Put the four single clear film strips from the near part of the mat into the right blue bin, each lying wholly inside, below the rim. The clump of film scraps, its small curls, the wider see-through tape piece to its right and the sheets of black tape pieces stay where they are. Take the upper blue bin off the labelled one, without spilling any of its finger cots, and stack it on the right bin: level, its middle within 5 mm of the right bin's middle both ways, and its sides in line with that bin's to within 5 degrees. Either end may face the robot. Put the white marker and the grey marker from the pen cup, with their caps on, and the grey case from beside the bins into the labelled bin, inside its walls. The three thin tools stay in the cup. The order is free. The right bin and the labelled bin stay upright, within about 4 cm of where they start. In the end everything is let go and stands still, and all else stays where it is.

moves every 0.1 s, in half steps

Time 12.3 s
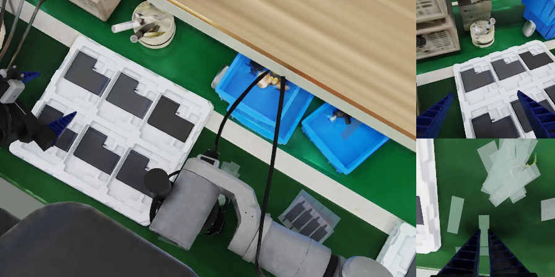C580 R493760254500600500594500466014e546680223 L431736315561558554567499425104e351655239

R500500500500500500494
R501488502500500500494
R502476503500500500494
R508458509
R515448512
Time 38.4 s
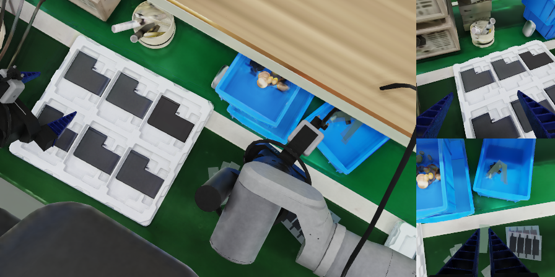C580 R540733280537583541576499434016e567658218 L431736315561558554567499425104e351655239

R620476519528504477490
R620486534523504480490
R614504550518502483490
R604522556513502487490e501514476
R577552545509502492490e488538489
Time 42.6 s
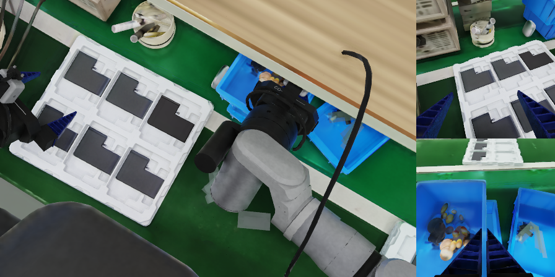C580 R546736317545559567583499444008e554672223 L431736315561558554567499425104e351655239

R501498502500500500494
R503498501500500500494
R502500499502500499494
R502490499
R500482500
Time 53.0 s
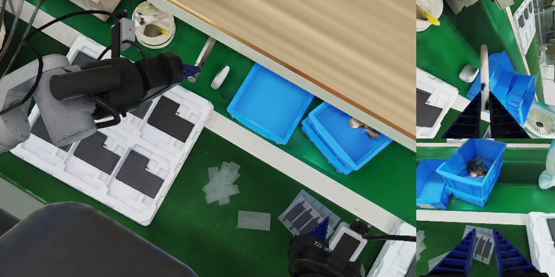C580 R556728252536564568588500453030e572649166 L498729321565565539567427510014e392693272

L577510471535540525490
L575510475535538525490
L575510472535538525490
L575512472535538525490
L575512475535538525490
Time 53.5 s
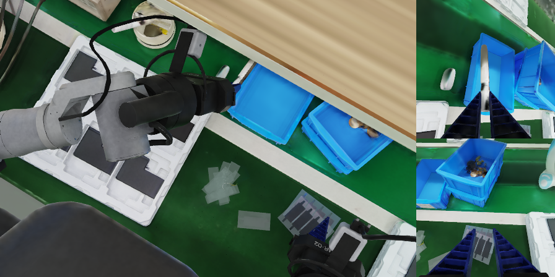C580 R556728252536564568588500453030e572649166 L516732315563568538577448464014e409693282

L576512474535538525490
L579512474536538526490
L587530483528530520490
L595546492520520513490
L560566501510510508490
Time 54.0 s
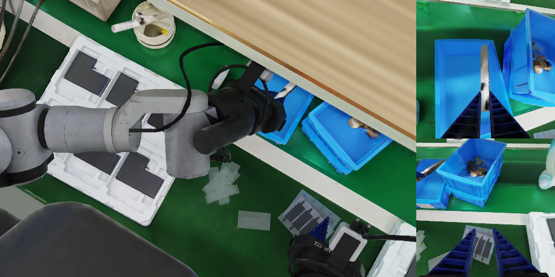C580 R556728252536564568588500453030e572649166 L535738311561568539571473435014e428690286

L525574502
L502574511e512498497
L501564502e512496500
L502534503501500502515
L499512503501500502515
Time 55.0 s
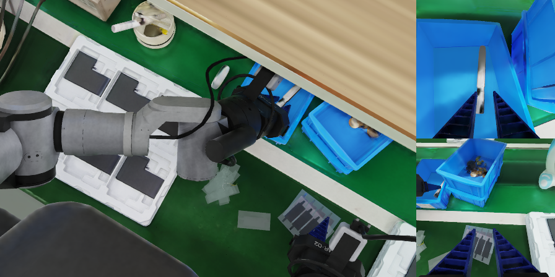C580 R556728252536564568588500453030e572649166 L539753312561569539571475434028e433689285

hold
hold
hold
L492474496
L485446491
L458420491502508511508
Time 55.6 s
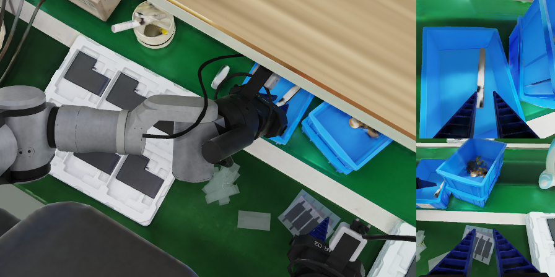C580 R556728252536564568588500453030e572649166 L535747311559570539571477433029e431688288

L431410497507514522508
L413430521516520535505
L406462528521524546500
L397478539522524552500
L400478537521526551500
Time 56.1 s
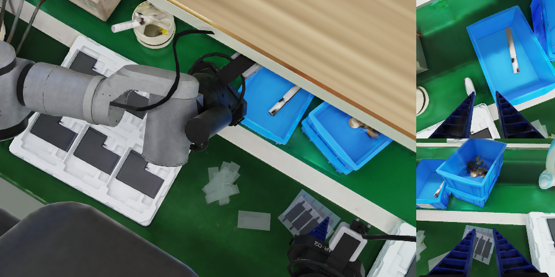C580 R556728252536564568588500453030e572649166 L511735317537583541559514420035e424677301

L398478541521524551500
L395480538521524551500
L395482538521524551500
L395482538522524552500
L397480539521526553500
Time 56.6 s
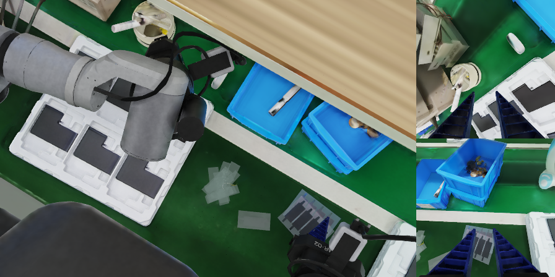C580 R556728252536564568588500453030e572649166 L483730327506585553524550417035e421667309

L395480538521526553500
L393486544521524551500
L395494548521524551500e484452523
L426512548515514533500e490458518
L459528546507508517500
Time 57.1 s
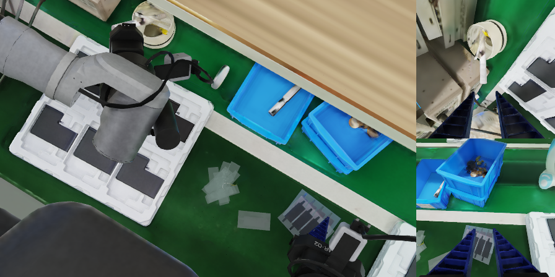C580 R556728252536564568588500453030e572649166 L461730338487574566487565425035e417658313

L481520529503502508500
L490506511
hold
hold
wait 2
L502512511501502497500
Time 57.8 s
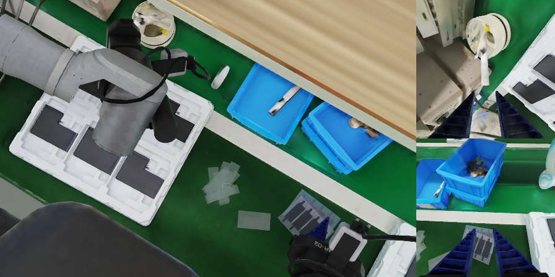C580 R556728252536564568588500453030e572649166 L460731341486573567485565426035e416658313

L504526521502504496500
L496538531503502498500
L495544537503502498500
L495538532e503500501
L493532526e506496501
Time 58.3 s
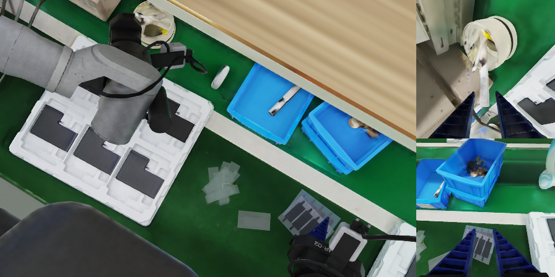C580 R556728252536564568588500453030e572649166 L460740349489572569485567427035e415660313

L497514517500500500470
L499504506500500500470
L501500502500500500483
L500500500500500500492
L500500500500500500492
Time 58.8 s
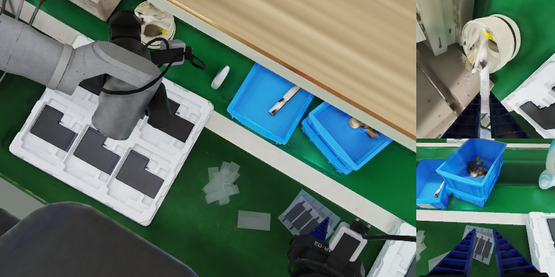C580 R556728252536564568588500453030e572649166 L459742350489572569485567427014e415659313

L502500499500500500492
L487486492
L475474480
L462462475
L459458467
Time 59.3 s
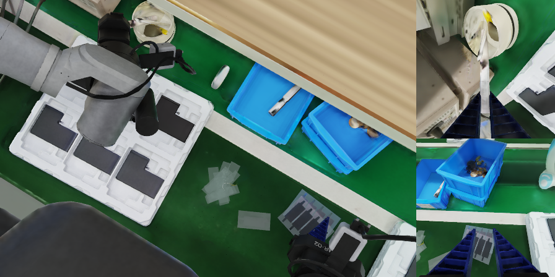C580 R556728252536564568588500453030e572649166 L454736347489571569485567428014e411656314

L451452462
L448450460
L455456465
L464462471e477462505
L482480483e492472505
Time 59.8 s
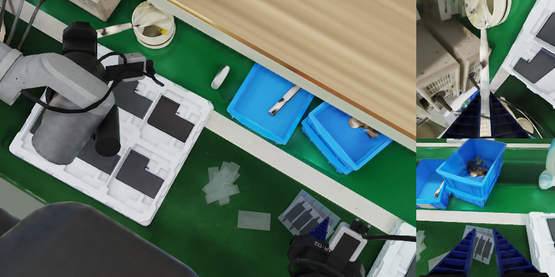C580 R556728252536564568588500453030e572649166 L443725338489572569485567427014e402648315

L495492496
hold
hold
L511484483497494492490
L521470467495488484490
L558462450490480471490
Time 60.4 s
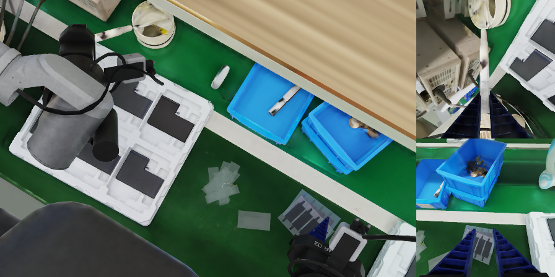C580 R556728252536564568588500453030e572649166 L445722333490575566495565425014e404647315

L585466437486472461490e554494510
L615490449488470456490e576506507
L627512464489470457490
L627528467485468459490
L628530469485468459490
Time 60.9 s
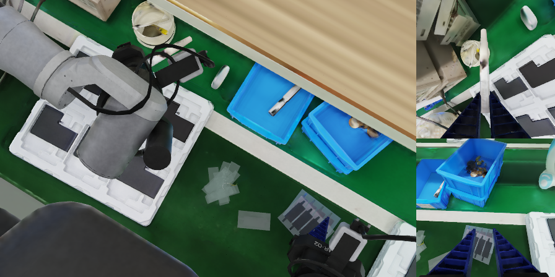C580 R556728252536564568588500453030e572649166 L475723321503584555539549422014e421652315

L625532468485468459490e571524484
L627532467487468458490e571522480
L626530470488470460490
L625532468486468461490
L623532469485468462490
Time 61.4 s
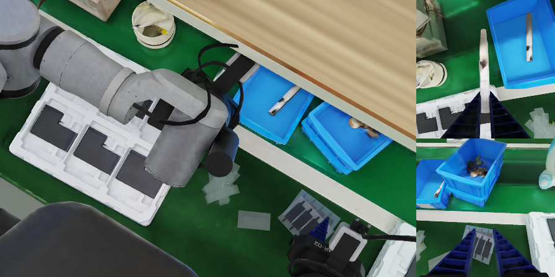C580 R556728252536564568588500453030e572649166 L508731312521586547573518434014e438661308

L623532469486468461490
L615542482490476471490
L607554492493486483490
L564566506496490493490
L525572512
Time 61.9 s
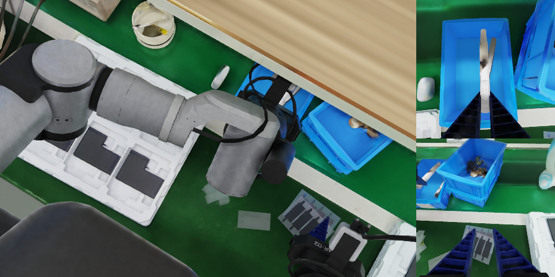C580 R556728252536564568588500453030e572649166 L533744308531584545584498445014e452669296

L500572514
L500564507
L498538504501500502514
L495514503501500502514
L498502501500500500512
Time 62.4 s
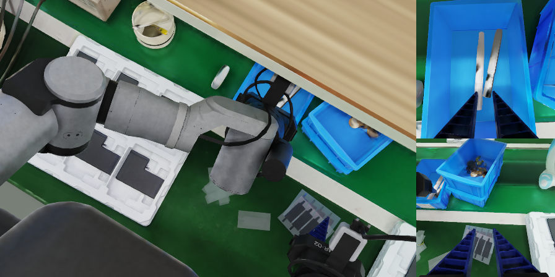C580 R556728252536564568588500453030e572649166 L533753310530584545584499446026e453672292

hold
hold
hold
hold
hold
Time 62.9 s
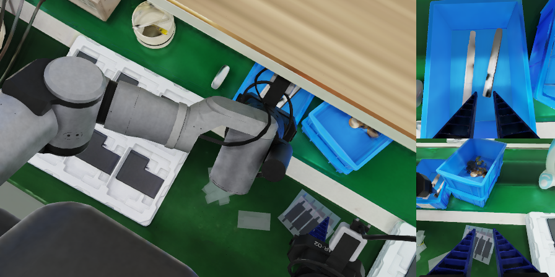C580 R556728252536564568588500453030e572649166 L533754310530584545584499446028e453672292

hold
L497476495
L493452490
L473426489505502497500
L454410492508502495500
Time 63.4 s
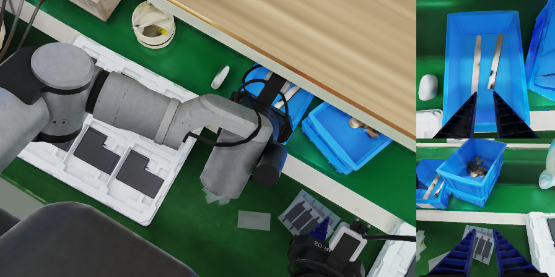C580 R556728252536564568588500453030e572649166 L528743309530583548584501446028e448671297

L421448514514504488500
L398490534520506482500
L376528541521506489500
L389532532520508487500
L437542525512504492500e421528492
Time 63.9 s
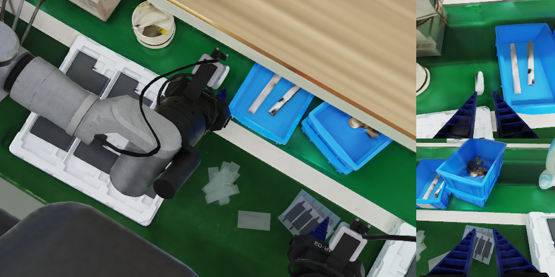C580 R556728252536564568588500453030e572649166 L506741319542568560582499443028e423671306

L480552513503502498500e470532479
L505528508
L498510504
hold
hold
L504512507500496500500
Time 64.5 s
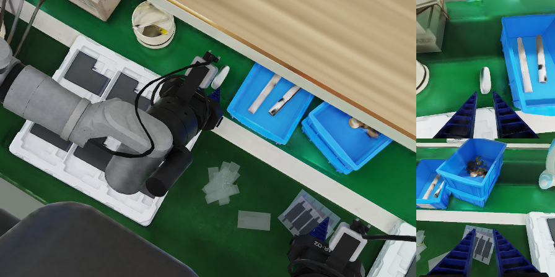C580 R556728252536564568588500453030e572649166 L504748321543567561582500442028e419675303

L508524516500492500500
L513530523500494500500
L515528526
L515524526
L515522526
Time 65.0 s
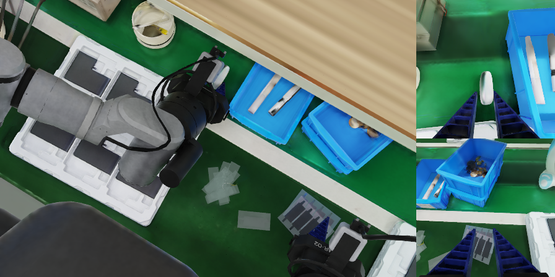C580 R556728252536564568588500453030e572649166 L507755326541567562583500444028e423677301

L510510515500498500481
L503500508500498500481
L503498501500498500489
L504498502500498500493
L504496502500500500493
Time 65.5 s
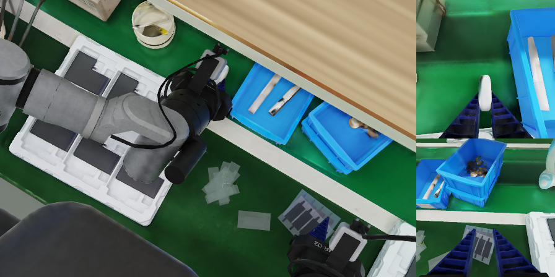C580 R556728252536564568588500453030e572649166 L507756327541567562584500445017e424677301

L501496502500500500493
L492474503
L485452503
L486436504
L490434499e474484515
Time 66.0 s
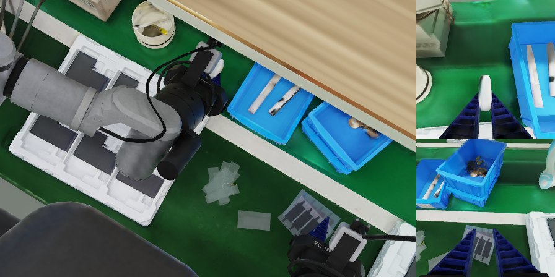C580 R556728252536564568588500453030e572649166 L505746328540567562584500445017e421674304

L496460501e482494505
L498490497
L496502498
hold
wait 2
L509488485
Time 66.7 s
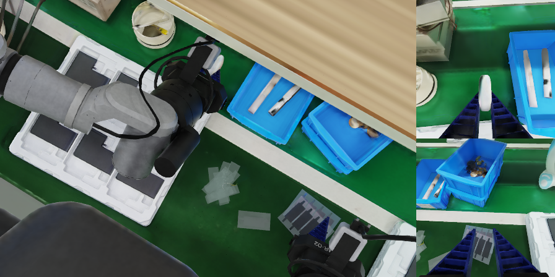C580 R556728252536564568588500453030e572649166 L504743327540567562584500446017e420673305

L520472468500502500490
L562458457499510498490
L592452459499514498490
L618468487501518497490
L627490515502520499490e576496481
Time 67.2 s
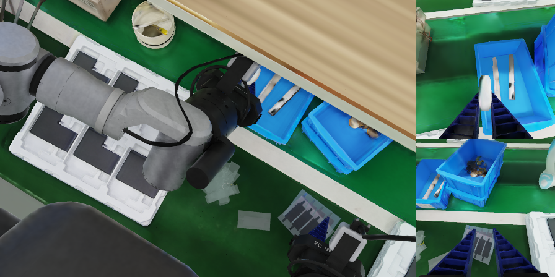C580 R556728252536564568588500453030e572649166 L524736320547568556577500436017e433672303

L614520528502512499490e576508467
L600544521
L554564517
L520568516
L499570513
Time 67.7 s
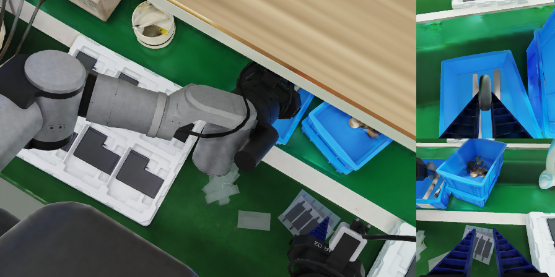C580 R556728252536564568588500453030e572649166 L541746324550567555575499433017e446675295

L501562504
L499536503501500502517
L498514501501500502517
L502500499500502500513
hold
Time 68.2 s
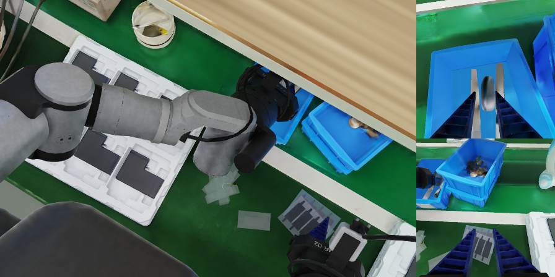C580 R556728252536564568588500453030e572649166 L541754325550567555575500433033e448677291

hold
hold
hold
L496478493
L491456487
L478426474
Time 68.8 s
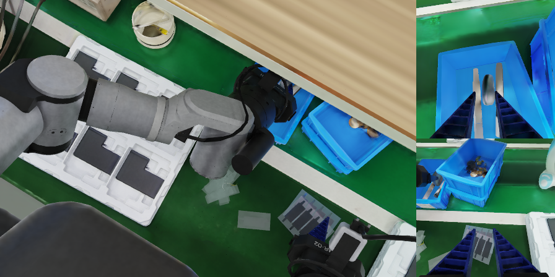C580 R556728252536564568588500453030e572649166 L538749323549568555575500433033e445676294

L468406461
L439424447
L416450433
L395474430500504500500
L395478430499506498500e409526500
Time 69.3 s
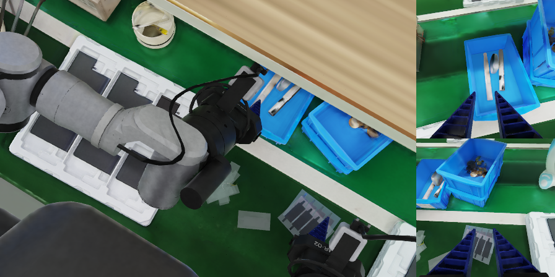C580 R556728252536564568588500453030e572649166 L522734311550567555574500433033e431675301

L387484448501518497500e376508507
L383488460499530496500
L381494480502542496500
L387498488503550493500
L405502498504542495500
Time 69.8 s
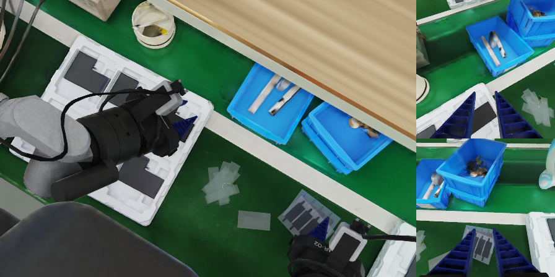C580 R556728252536564568588500453030e572649166 L491731304569562537548500412033e392663306

L426504496502532499500
L465502497500516500500
L485502503e482496490
Le493508493
hold
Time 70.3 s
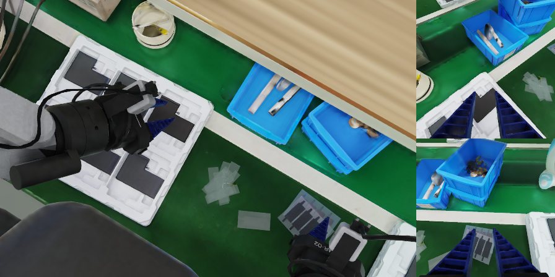C580 R556728252536564568588500453030e572649166 L483732304572562530538500408033e381655304

hold
hold
hold
hold
hold
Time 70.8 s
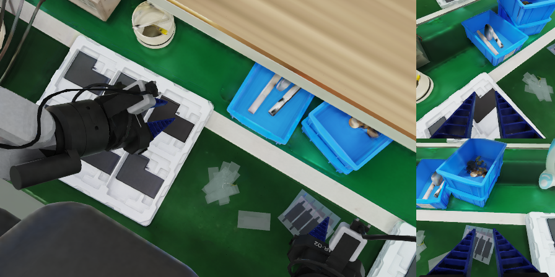C580 R556728252536564568588500453030e572649166 L484732304573562530538500408033e381655304

hold
hold
hold
hold
hold
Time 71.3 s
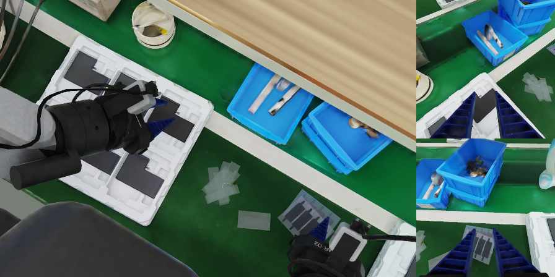C580 R556728252536564568588500453030e572649166 L484732304573562530538500408033e381655304

hold
hold
hold
hold
hold
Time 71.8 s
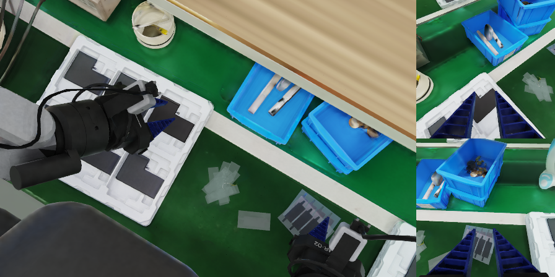C580 R556728252536564568588500453030e572649166 L484732304573562530538500408033e381655304

done
